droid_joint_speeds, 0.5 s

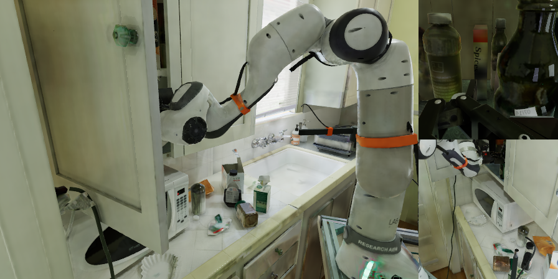R joints -21 10 31 -115 -123 130 -48, 750 -16 499, 86 -50 -9, -50 -86 0, 83. Camera 251 682 684, 30 -91 -30, -95 -31 0

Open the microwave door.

[0.02, -0.24, 0.05, -0.27, 0.16, 0.03, 0.03, 0.00]
